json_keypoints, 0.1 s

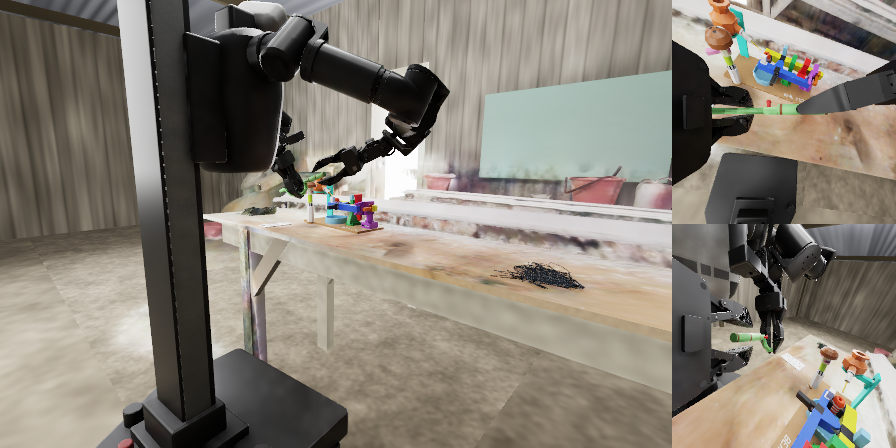R 296 -43 209, -29 87 -40, 40 -27 -88, 36. L 303 46 139, 40 -26 -88, -92 -17 -36, 12. Camera -577 -840 258, 76 62 -18, 63 -77 0
{"right": {"points": [331.3, -147.0, 256.8, 285.0, -35.3, 233.2, 306.9, -50.4, 184.4]}, "left": {"points": [255.1, 77.2, 244.5, 288.1, 43.1, 133.1, 317.2, 48.6, 144.6]}}

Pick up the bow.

{"right": {"points": [331.0, -147.1, 255.9, 285.2, -35.9, 230.5, 306.0, -50.3, 184.4]}, "left": {"points": [254.9, 77.2, 244.4, 293.3, 44.2, 135.1, 311.6, 47.7, 142.3]}}
